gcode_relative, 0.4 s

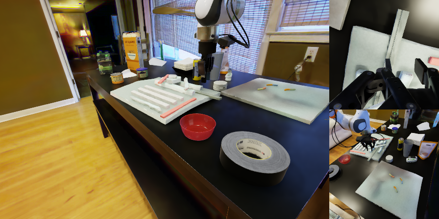R 637 -87 116, -2 0 -100, -30 95 0, 40. Camera 180 503 337, 71 -53 -46, -62 -78 -6

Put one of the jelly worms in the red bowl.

G91 G1 X-23.1 Y-54.6 Z-0.3 A0.0 B0.1 C3.2 S39.8
